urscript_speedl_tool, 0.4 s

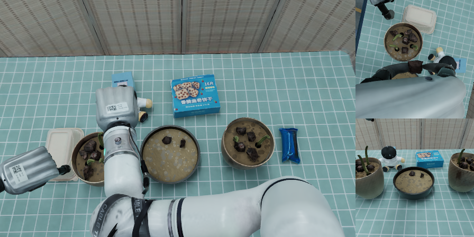R -168 562 229, -36 93 0, -22 -9 97, 18, tips 2 106 117, -9 126 142, -13 84 77, -31 89 70, -47 89 61. L -333 672 119, 0 100 0, 85 0 53, 34, tips -2 92 127, 15 123 152, 17 85 87, 30 82 75, 47 84 65. Camera 861, -1 92 39, 100 1 0

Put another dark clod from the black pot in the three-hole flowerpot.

speedl(in_tool([-0.005, -0.015, 0.194, -0.02, 0.15, -0.08]), a=5) # right
rq_move(255) # right
set_thumb([0.000, 0.000, 0.000]) # right
set_index([0.000, 0.000, 0.000]) # right
set_middle([0.000, 0.000, 0.000]) # right
set_ring([0.000, 0.000, 0.000]) # right
set_little([0.000, 0.000, 0.000]) # right
speedl(in_tool([0.000, 0.000, 0.000, 0.00, 0.00, 0.00]), a=5) # left
rq_move(152) # left
set_thumb([0.000, 0.000, 0.000]) # left
set_index([0.000, 0.000, 0.000]) # left
set_middle([0.000, 0.000, 0.000]) # left
set_ring([0.000, 0.000, 0.000]) # left
set_little([0.000, 0.000, 0.000]) # left
